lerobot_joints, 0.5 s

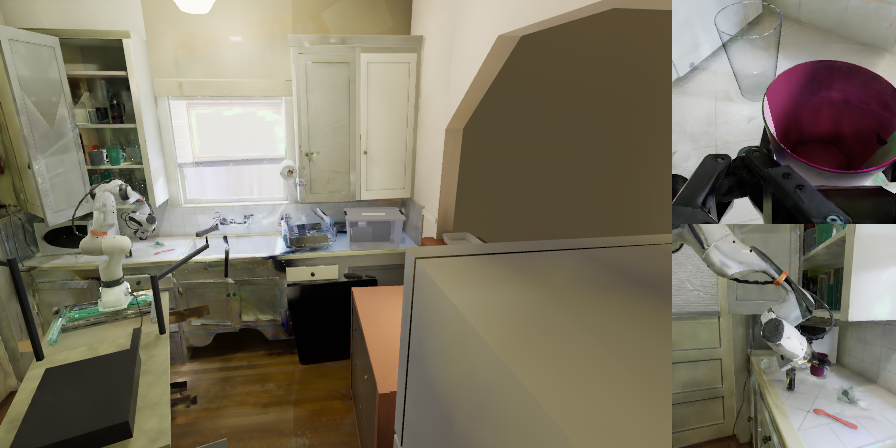R joints -13 21 -1 -118 113 149 46, 695 -114 144, 80 28 -53, 32 -95 -2, 72. Camera -2258 -447 1061, 88 -37 -31, -39 -92 0
{"j1.pos": -12.6, "j2.pos": 21.3, "j3.pos": -1.4, "j4.pos": -118.2, "j5.pos": 112.5, "j6.pos": 149.0, "j7.pos": 46.2, "grip.pos": 79}

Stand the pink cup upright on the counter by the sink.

{"j1.pos": -14.3, "j2.pos": 31.4, "j3.pos": -2.6, "j4.pos": -113.4, "j5.pos": 119.6, "j6.pos": 143.6, "j7.pos": 35.8, "grip.pos": 35}
